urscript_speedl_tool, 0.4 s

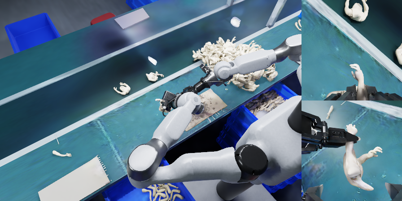R 133 1005 680, -79 49 -36, -8 51 86, 88. L 44 991 681, -36 74 57, 38 -44 81, 12. Camera 1137, -1 82 57, 100 2 0

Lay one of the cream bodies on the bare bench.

speedl(in_tool([0.001, 0.001, 0.003, 0.00, 0.00, 0.00]), a=5) # right
rq_move(8) # right
speedl(in_tool([0.000, 0.000, 0.000, 0.00, 0.00, 0.00]), a=5) # left
rq_move(255) # left
